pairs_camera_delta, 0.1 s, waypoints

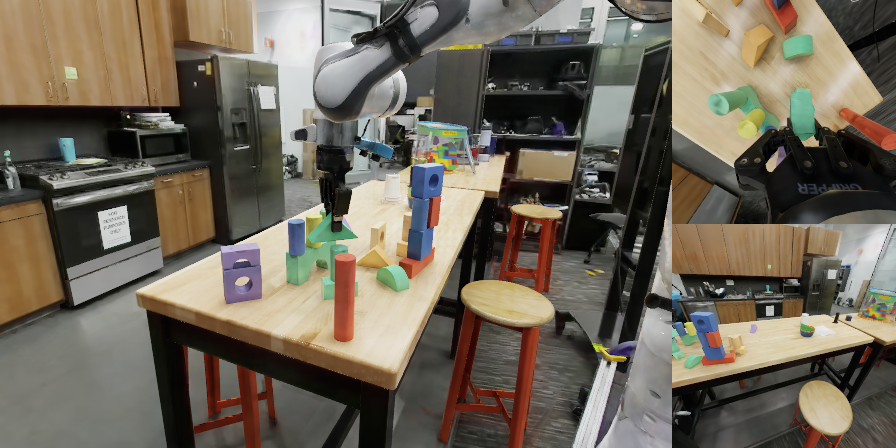R -5 -1 806, -1 95 33, 32 31 -89, 37. Camera 399, 1 -95 -30

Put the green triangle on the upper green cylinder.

position x=+9 y=+8 z=-7 rotation rx=-0.7 ry=-1.3 rz=+0.8 grip=-37
